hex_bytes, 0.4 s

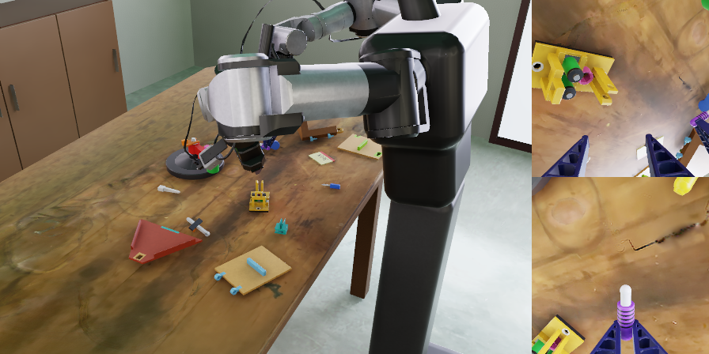R 5 708 1353, -21 95 -22, 73 30 62, 10. L -30 672 1175, 9 86 51, -41 -43 80, 41. Camera 788, 0 51 86, 100 0 0

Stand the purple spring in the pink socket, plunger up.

7A778779B92980C4BAFFF7559177CE73C787B5EAE9
